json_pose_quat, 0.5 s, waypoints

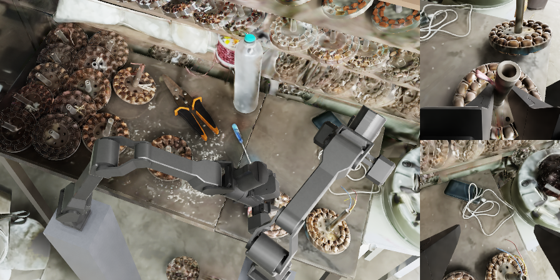R 318 -389 258, 56 -21 -80, -34 -94 0, 84. L 195 -238 87, 26 -68 -68, -94 -35 -1, 13. Camera -371 -259 1313, 49 18 -86, 35 -94 0
{"right": {"position": [0.318, -0.389, 0.258], "rotation": [0.057, 0.935, -0.164, 0.309], "gripper": 0.084}, "left": {"position": [0.195, -0.238, 0.087], "rotation": [0.223, 0.753, -0.523, 0.331], "gripper": 0.013}}

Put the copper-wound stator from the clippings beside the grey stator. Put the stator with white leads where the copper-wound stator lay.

{"right": {"position": [0.317, -0.389, 0.258], "gripper": 0.086}, "left": {"position": [0.196, -0.241, 0.086], "rotation": [0.230, 0.749, -0.519, 0.341], "gripper": 0.057}}
